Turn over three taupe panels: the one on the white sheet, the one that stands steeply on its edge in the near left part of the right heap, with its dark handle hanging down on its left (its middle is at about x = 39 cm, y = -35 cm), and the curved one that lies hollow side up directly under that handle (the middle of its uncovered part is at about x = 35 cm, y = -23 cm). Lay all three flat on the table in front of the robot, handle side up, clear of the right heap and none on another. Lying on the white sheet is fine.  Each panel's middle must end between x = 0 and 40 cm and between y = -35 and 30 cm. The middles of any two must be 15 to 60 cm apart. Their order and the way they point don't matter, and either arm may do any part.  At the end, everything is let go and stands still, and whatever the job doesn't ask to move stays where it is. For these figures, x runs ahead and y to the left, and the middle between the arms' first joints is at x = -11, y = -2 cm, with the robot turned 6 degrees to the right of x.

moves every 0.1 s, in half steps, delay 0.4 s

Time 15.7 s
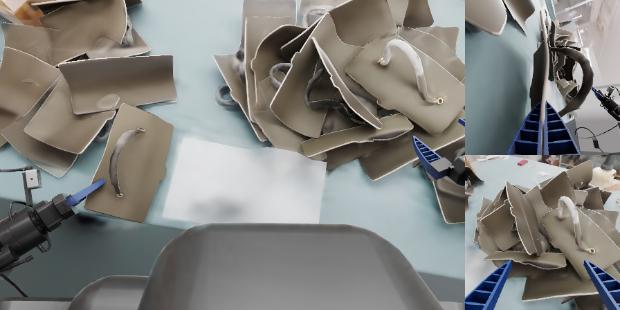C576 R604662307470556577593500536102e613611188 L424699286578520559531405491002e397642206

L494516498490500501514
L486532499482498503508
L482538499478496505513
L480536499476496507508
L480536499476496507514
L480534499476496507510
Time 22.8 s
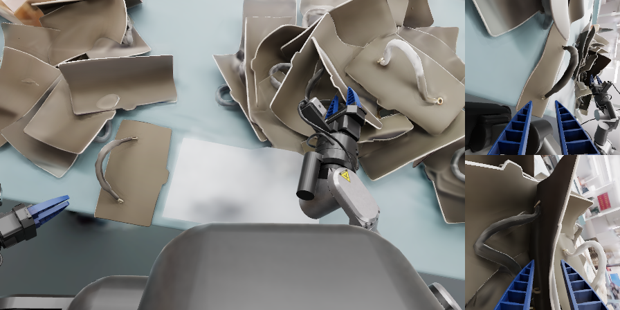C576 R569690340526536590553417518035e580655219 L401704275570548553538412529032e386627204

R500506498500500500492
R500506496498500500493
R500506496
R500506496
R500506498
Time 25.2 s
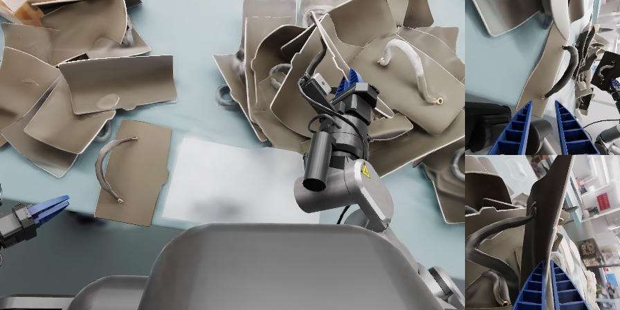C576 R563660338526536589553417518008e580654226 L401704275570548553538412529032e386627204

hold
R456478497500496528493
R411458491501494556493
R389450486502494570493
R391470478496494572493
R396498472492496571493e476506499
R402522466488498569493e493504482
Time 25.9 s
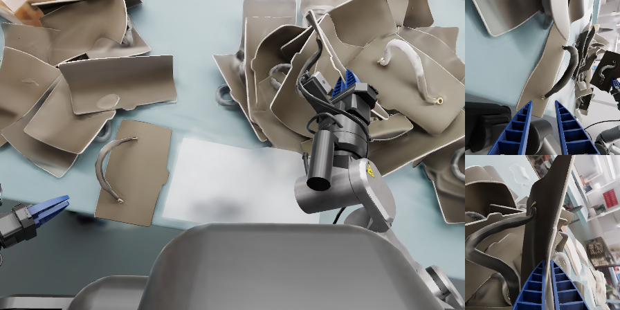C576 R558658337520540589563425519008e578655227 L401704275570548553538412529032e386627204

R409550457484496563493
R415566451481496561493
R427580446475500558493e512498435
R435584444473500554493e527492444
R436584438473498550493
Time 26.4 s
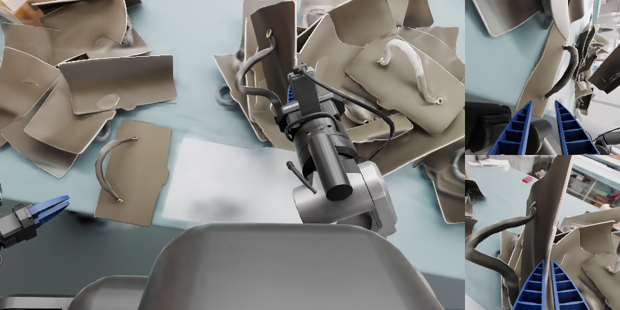C576 R530657330487548587595480525008e570658225 L401704275570548553538412529032e386627204

R440588433469500550493
R444588429467500548493e523486451
R446586425467500546493e532484462
R451588421464498540493
R455588418462500540493
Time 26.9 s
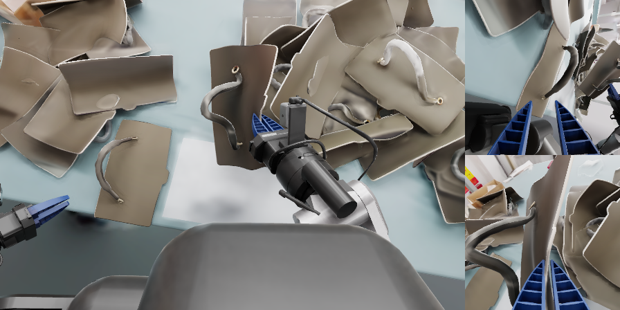C576 R511675317460552576590536524008e571657209 L401704275570548553538412529032e386627204

R461584422464500536493
R465586422466500532493
R475578441473498522493
R483574455481498515493
R491554480490500509493
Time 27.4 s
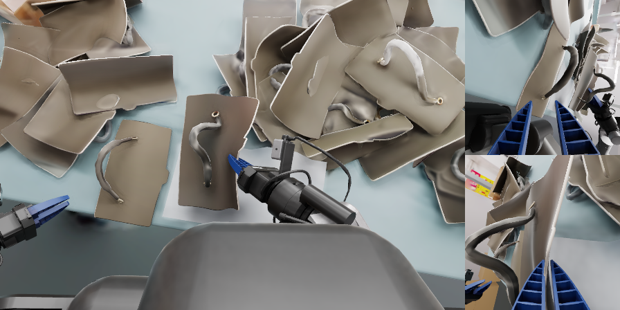C576 R498696298438551559567574506008e577654201 L401704275570548553538412529032e386627204

R497548490
R496522498
R498508498
hold
hold
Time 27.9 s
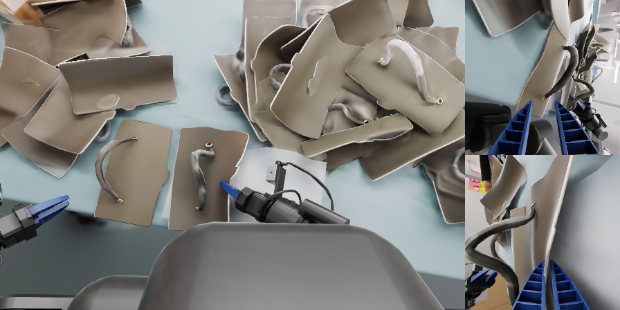C576 R493713287430550550554584492008e582652203 L401704275570548553538412529032e386627204

hold
hold
hold
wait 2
R500502498500500500514
hold
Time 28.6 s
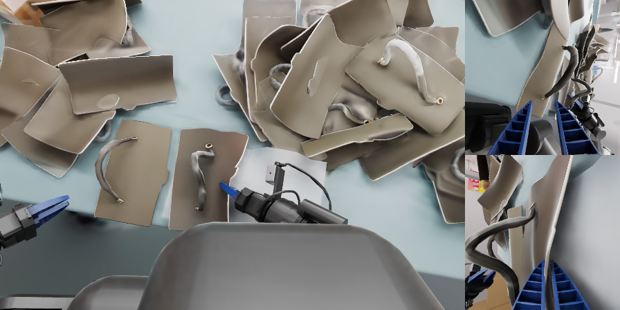C576 R493715287430550550554584492008e582652204 L401704275570548553538412529032e386627204

R506498496500500500507 L537466520506504506500
R512494491 L574430540513508509500
R523482481 L595416547517512509500
R535472474 L595428545515512511500
R546458469500500500507 L601450548517514511500
R552446465500500498507 L607468552519514513500
R566436470500502498513 L615486555519514513500
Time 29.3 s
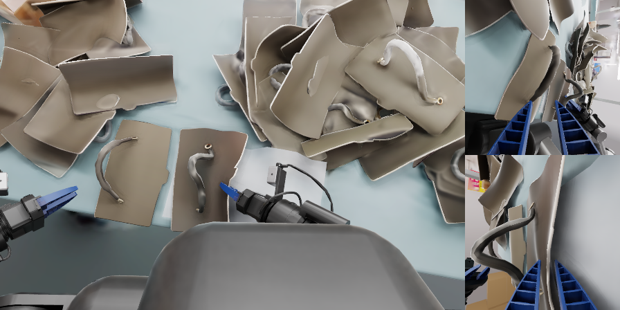C576 R494714285430550550554584492019e585651203 L411695281570548553543413523032e385621200

R577432480500502500510 L619494557519514513500
R596440496500504500511 L622500559519514513505
R609448510500504498506 L624500559521516513505e499530584
R619456515502504496500 L624500559521516513500e502524604
R619458517502506496500 L624500561521516513500
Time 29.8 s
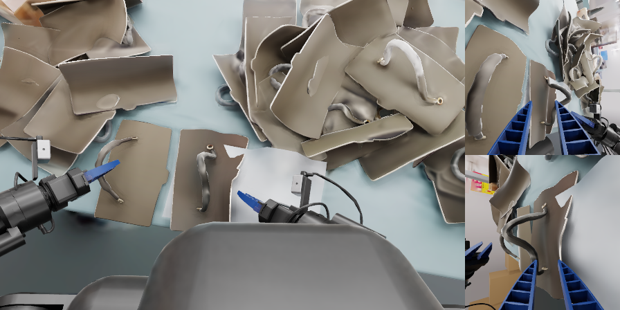C576 R505702279430550550554584492029e595642195 L435686293569549553554416506032e382616201

R633458520500508496500e511436451 L609502548517516509500
R593470517500506496500e500464458 L578498530512514507500
R539494510500506496500 L531500516508506508500
R550482507500504500500 L554504533513506511500e535456616
R597462516500506500500 L599508550515510515500
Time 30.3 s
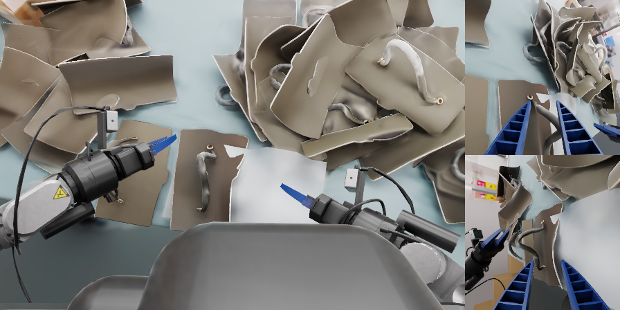C576 R533687281431549553553584490039e615618197 L468687310570548554564425484037e382620229

R628460525500508498500 L628504563519514517500e590500635
R626458523500508498500 L624504563521516517500
R626458525500510496500 L620504561519514513500
R624458523502508496500e500498496 L616506559517512511500
R626458523502508498500e500506506 L614506558515510509500
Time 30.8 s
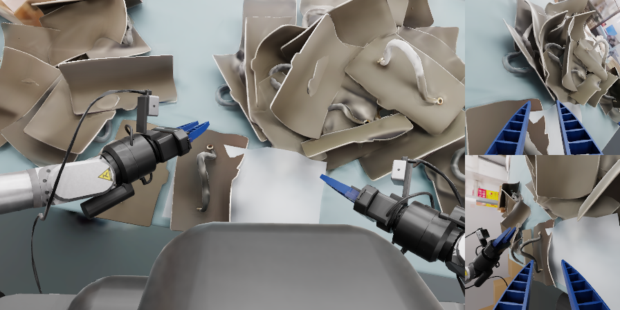C576 R553679285433550555553584488039e614612190 L487688320569547554568433470037e392613259

R626454527502510500500 L597506548510506505500
R624454527502508498500 L583504541506504504500
R575474518 L543504522
R527492508 L514498507e510508499
hold
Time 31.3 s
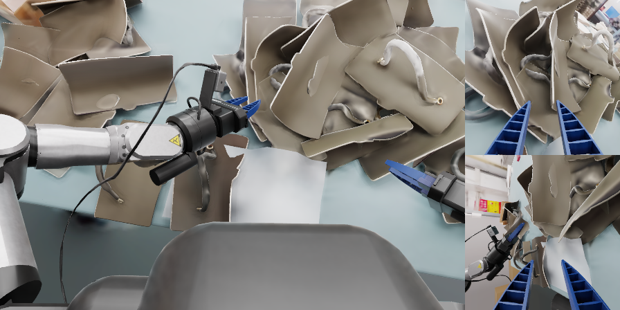C576 R584668290437550560552584484039e615609189 L516690336570547554571446455037e417616279

hold
hold
hold
hold
hold
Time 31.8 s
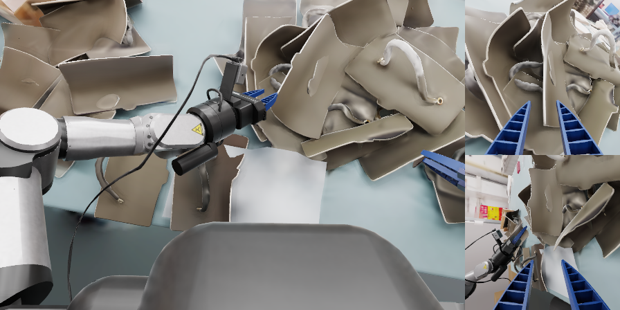C576 R596664293439550562552584483039e617608192 L524691339570547554571448452037e426618282

L525514523
L549528543500498498500
L556530541
L548530533
L536524526500500500495
L527518520498500500495
L515510511498498498465
L508502502500498498467
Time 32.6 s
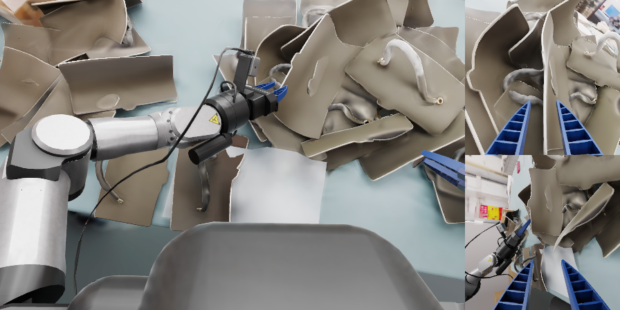C576 R596664293439550562552584483039e617608192 L532696347570546554571448453037e436625282

L502502498500500500482
hold
hold
hold
L480492499504500508498
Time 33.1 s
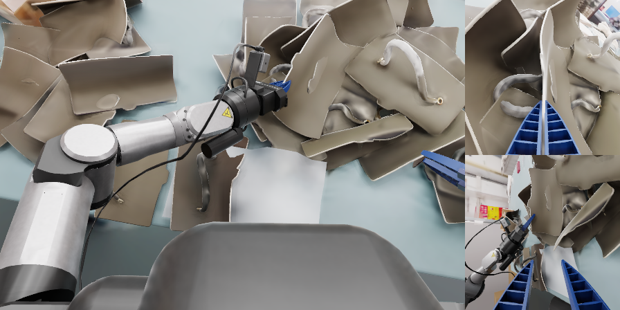C576 R596664293439550562552584483039e617608192 L537699350570546554571447454003e444629280

L460482496509498516498
L448472499509498520498
L446470499509498520498
L448460499509498514498
L452452495507498510498e454448509
L463436488502498506498e450446505
L481420481
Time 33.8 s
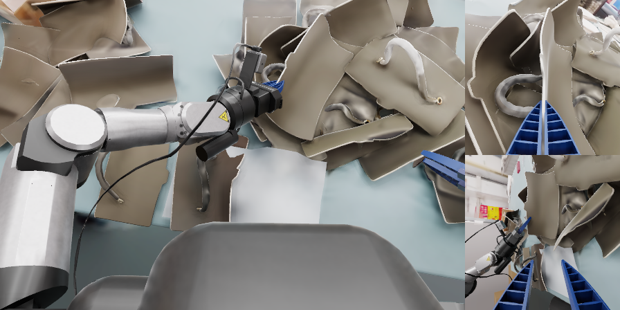C576 R596664293439550562552584483039e617608192 L531695349565550557576456452003e439618285

L493444490
L500480498
hold
hold
hold
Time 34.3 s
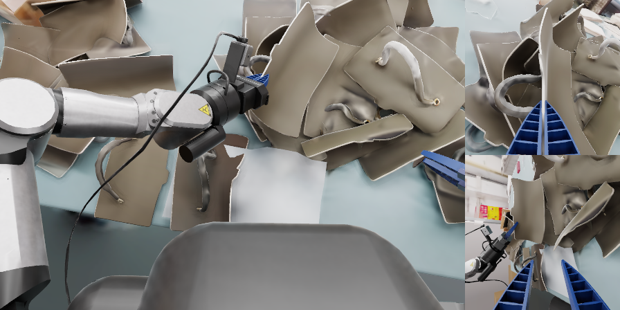C576 R596664293439550562552584483039e617608192 L521682346561553559579462452002e430604287

L510466463521522511498
L516434427543542524498
L519430411552548527498
L519438409552548527498e463478490
L519454407554548525498e461502488
L519460411553544521498
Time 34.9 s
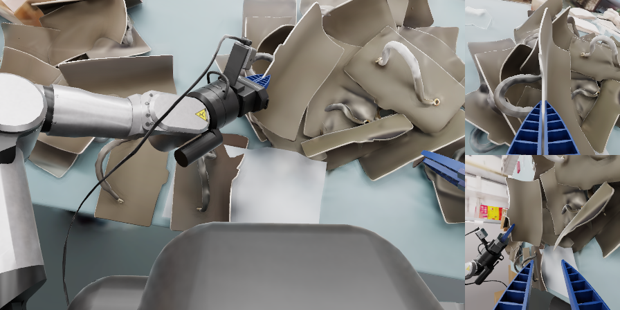C576 R596664293439550562552584483039e617608192 L522675341564550558575473440002e427599287

L517478409557542523498
L517486409559542521498e486528495
L519498405559540521498e484550493
L519500409559536517498
L521510405561536515498
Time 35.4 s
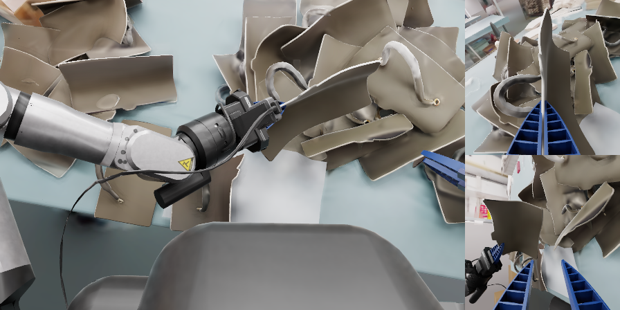C576 R596664293439550562552584483039e617608192 L527662318577539550541529414002e422594286

L519522405563534514498e503568490
L515544413557530513498e495590478
L514558423549524509498
L511584439541518508498
L509602451532514506498e499606450
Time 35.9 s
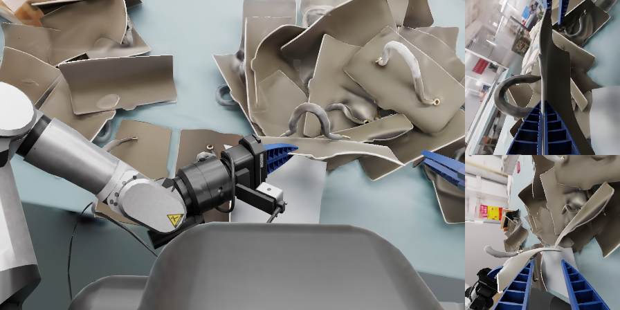C576 R596664293439550562552584483039e617608192 L532661294588526540503580440002e422604285

L504602468522508505498e493596444
L503586480514504501498
L503562490506502500498
L502546494e490542461
L502520498e482528469
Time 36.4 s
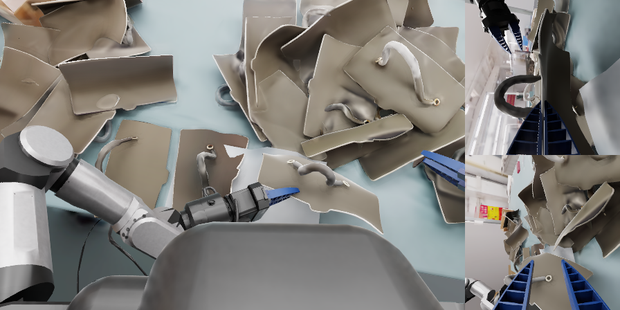C576 R596664293439550562552584483039e617608192 L535680278593519532487597478002e423626277

L498506504
L502496502
hold
hold
L495510490500500508514
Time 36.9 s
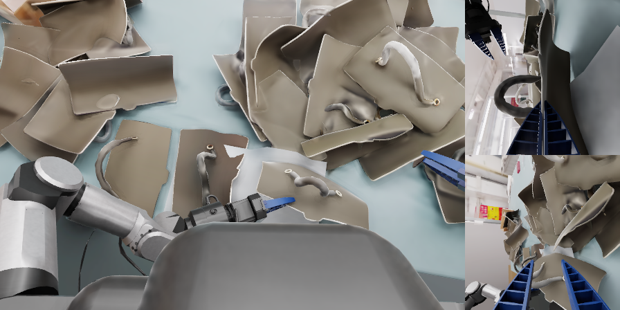C576 R596664293439550562552584483039e617608192 L535693275593518531486598483002e422638269

L491526478501502514507
L488532473497502516507e474516469
L488534471497502518500e470522462
L489530477497498516509
L489532477497500516507
L489536475497502518509e489514477
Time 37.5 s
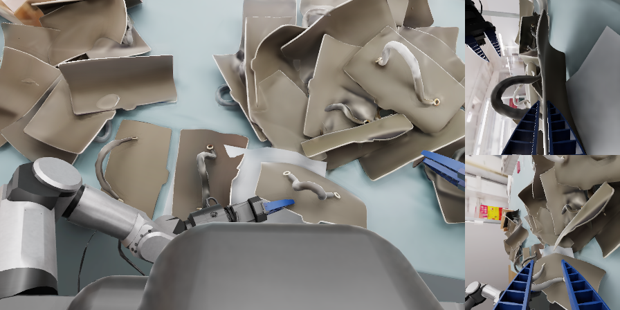C576 R596664293439550562552584483039e617608192 L534696273592524530480597484010e421638268

L491536475499502518506e488518471
L491534480497500514508
L493534482497502514505
L495534484497502516500
L495532486499502514500e499512484
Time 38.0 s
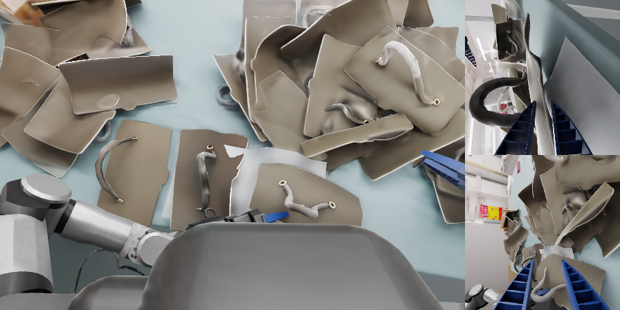C576 R596664293439550562552584483039e617608192 L532704267588538529465592485021e417642262

L493526482497502510500e488518469
L487524483492498506500
L483512477490494503500
L476506467486492499500
L468492460482488495505e455506449
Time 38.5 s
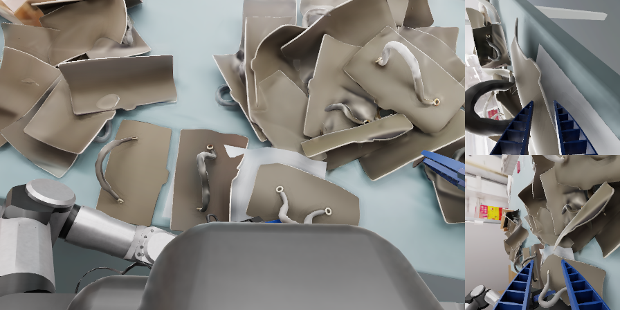C576 R596664293439550562552584483039e617608192 L530713263582551527451586484029e418644259

L462480460480486495505e447500443
Re500498500 L477486477486490497509e471494476
Re500498500 L494496494494498498507e498494508
Re500500498 Le507494520
Re500500498 Le509494522
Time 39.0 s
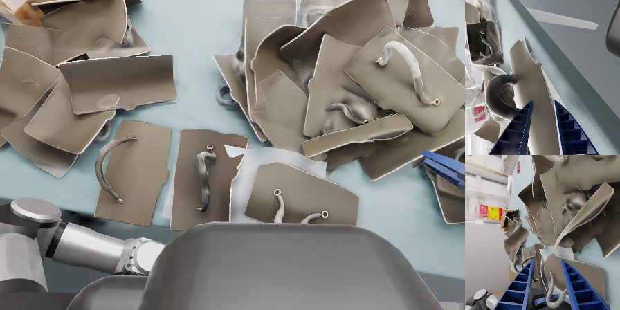C576 R596664293439550562552584483039e617608192 L525715257580554527452584473031e412646252

Re500500498 L500502494e511494521
L480476495494496498500
Re500500498 L480474497494496498500e485478515
Re500500498 L490492501e501486522
Re500500498 Le513492525
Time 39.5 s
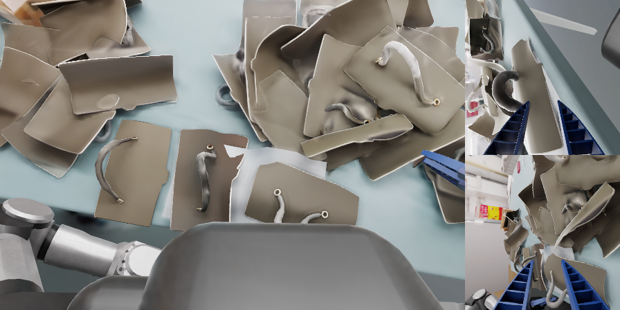C576 R596664293439550562552584484039e617608193 L522713254580554527455583466039e410644252

Re500500498 Le516492527
Re500500500 Le516490527
L478474499494496498500
L459446516492494496508
L448436533492494498508
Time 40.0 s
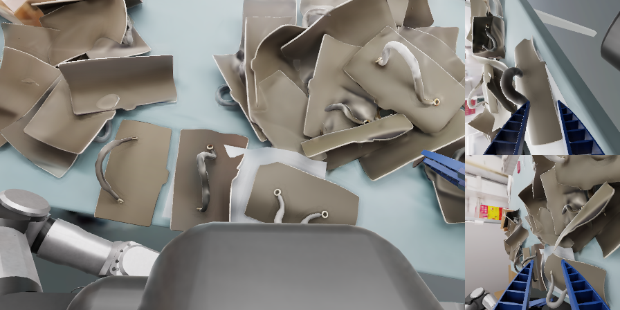C576 R596664293439550562552584484039e617608193 L519710254580554526456582463039e409641255

L449438549496496500511
L449436559500498500508e437422492
L470462540e459456484
L491490517
hold
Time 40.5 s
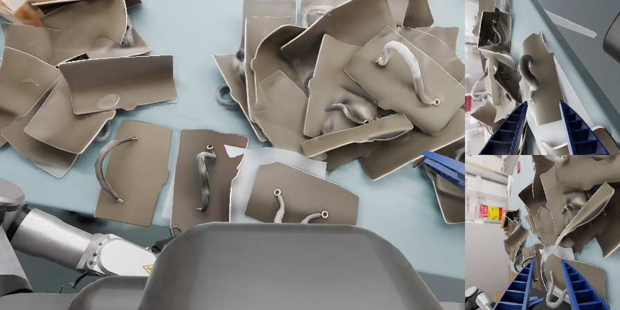C576 R596664293439550562552584483039e617608193 L511699258580555526458581458048e402631259

hold
hold
hold
hold
hold
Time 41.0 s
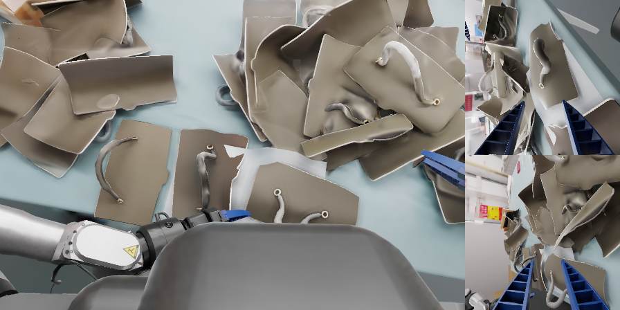C576 R596664293439550562552584483039e617608193 L506693264580554527458581459054e394623258

hold
hold
hold
hold
hold
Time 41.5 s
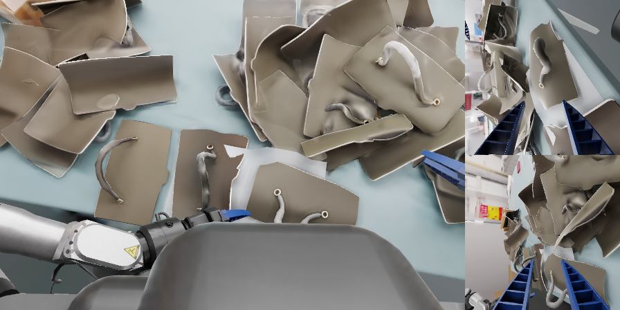C576 R596664293439550562552584483039e617608193 L506693264580554527459581458054e395623258

hold
hold
hold
hold
hold
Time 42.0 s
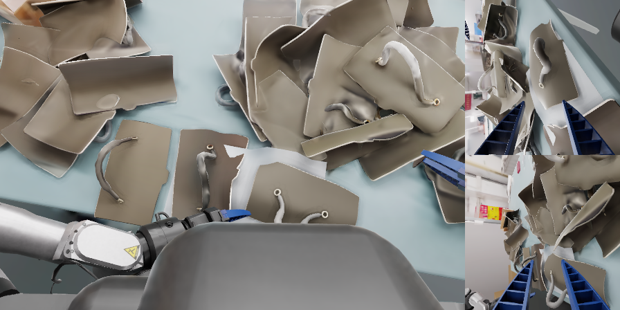C576 R596664293439550562552584483039e617608193 L506693264579554527459581458054e395623258

hold
hold
hold
hold
hold
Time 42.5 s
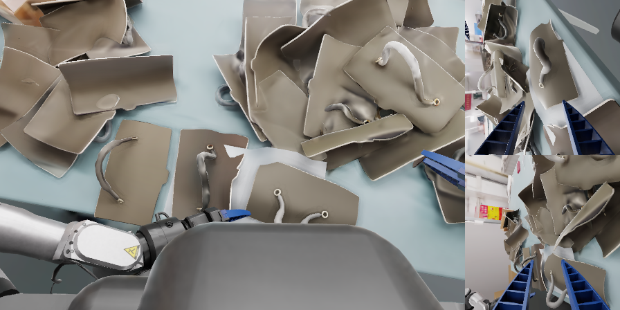C576 R596664293439550562552584483039e617608193 L506693264579554527459581458054e395623258

done
